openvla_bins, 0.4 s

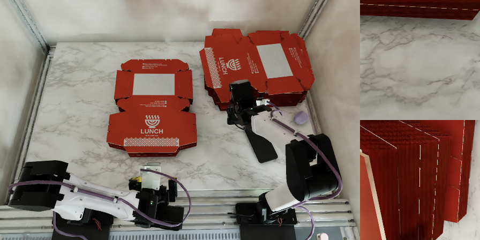R 204 -68 1016, 0 -25 97, 0 97 25, 92. L -81 197 881, 5 -33 94, 100 -1 -6, 93. Camera 967, 2 -46 -89

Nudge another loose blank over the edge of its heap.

126 126 103 138 126 127 254 128 127 128 129 127 127 255
